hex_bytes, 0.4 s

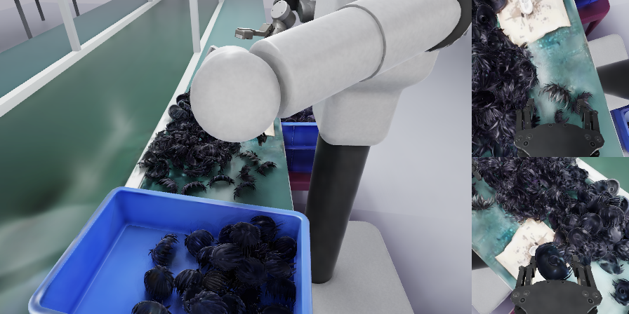R 33 421 991, -48 79 -39, -64 -1 77, 57. L 29 455 721, 17 88 43, 93 0 -36, 71. Camera 537, 0 58 81, 100 0 0

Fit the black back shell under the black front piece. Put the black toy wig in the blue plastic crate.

8008008008008008004EA7E780689D88180274F015
